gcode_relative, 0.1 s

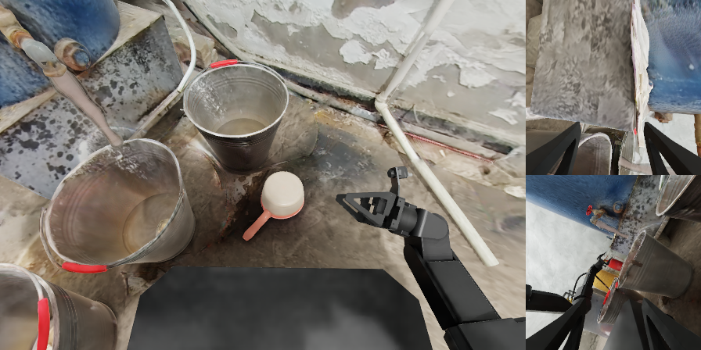R 424 -142 369, 30 94 15, 39 2 -92, 56. L 423 677 438, 93 8 -37, 38 -14 91, 62. Base. Camera 220 24 823, 50 2 -87, 1 -100 -1

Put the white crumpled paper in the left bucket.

T1 G91 G1 X0.0 Y0.0 Z0.0 A0.0 B0.0 C0.0 S56.2
T2 G91 G1 X3.1 Y10.9 Z2.4 A-0.5 B-1.3 C1.1 S61.7
